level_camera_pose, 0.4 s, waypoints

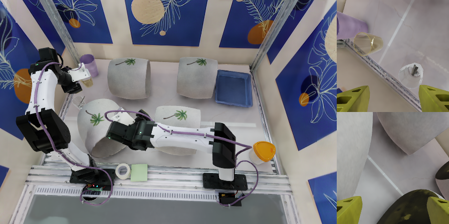R -133 709 384, -16 60 78, 67 -51 54, 64. L -435 703 583, 2 86 50, 45 44 -78, 48. Camera 930, 1 86 51, 100 -1 0
R467677346484560578567449554064 L391676396502586550545544422048

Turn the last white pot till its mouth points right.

R464682333499558582576448538064 L382687398492597521521523405048
